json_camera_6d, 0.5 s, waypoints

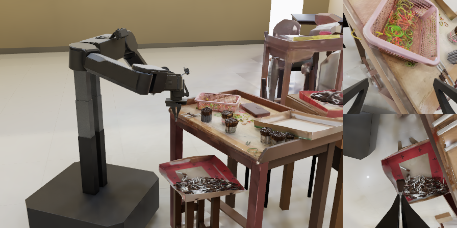R 23 18 1897, 0 97 23, 100 1 -4, 2. L 85 -109 2138, 72 69 -6, -5 -3 -100, 99. Camera 695, 0 -94 -34
{"right": {"position": [0.023, 0.018, 1.897], "rotation": [0.043, -0.233, 0.972, 0.999, 0.015, -0.040], "gripper": 0.002}, "left": {"position": [0.085, -0.109, 2.138], "rotation": [0.695, -0.719, -0.015, -0.055, -0.032, -0.998], "gripper": 0.099}}

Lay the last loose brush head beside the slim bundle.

{"right": {"position": [0.038, -0.013, 1.903], "rotation": [0.411, -0.226, 0.883, 0.910, 0.146, -0.387], "gripper": 0.000}, "left": {"position": [0.085, -0.109, 2.138], "rotation": [0.695, -0.719, -0.015, -0.055, -0.032, -0.998], "gripper": 0.099}}
